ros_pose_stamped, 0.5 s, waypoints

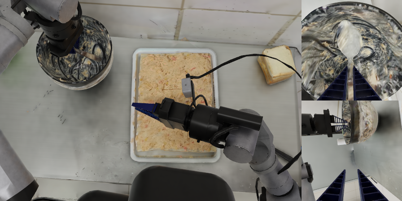R 309 83 222, 25 93 -28, -7 -27 -96, 28. L 470 302 171, 2 7 -100, 95 -32 0, 13. Camera 136 22 1001, 24 3 -97, 14 -99 0
right_pose: {position: {x: 0.3092, y: 0.0832, z: 0.2218}, orientation: {x: -0.794, y: 0.103, z: -0.078, w: 0.594}}
right_gripper: {position: 0.0281}
left_pose: {position: {x: 0.4696, y: 0.3016, z: 0.1709}, orientation: {x: -0.811, y: -0.584, z: -0.027, w: 0.022}}
left_gripper: {position: 0.0129}

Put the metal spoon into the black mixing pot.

right_pose: {position: {x: 0.3092, y: 0.0832, z: 0.2218}, orientation: {x: -0.794, y: 0.102, z: -0.078, w: 0.594}}
right_gripper: {position: 0.0294}
left_pose: {position: {x: 0.4702, y: 0.3009, z: 0.1464}, orientation: {x: -0.810, y: -0.585, z: -0.028, w: 0.021}}
left_gripper: {position: 0.0000}
